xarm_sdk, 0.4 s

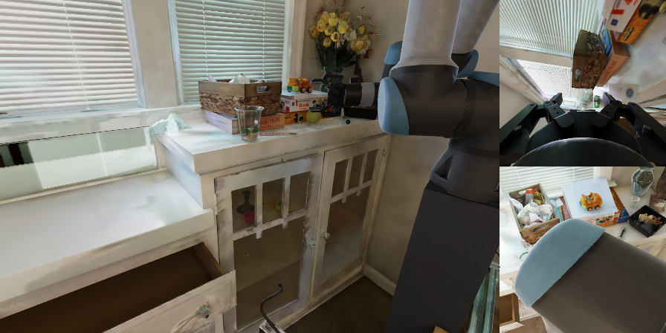R 478 -115 529, 85 52 -5, 4 -16 -99, 85. Camera -3 688 637, 64 -67 -38, -72 -70 0
arm.set_servo_cartesian([478.1, -115.5, 528.7, -92.9, -9.2, -57.9])
arm.set_gripper_position(849)

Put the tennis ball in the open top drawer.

arm.set_servo_cartesian([477.2, -106.7, 484.3, -114.0, -18.6, -33.0])
arm.set_gripper_position(850)
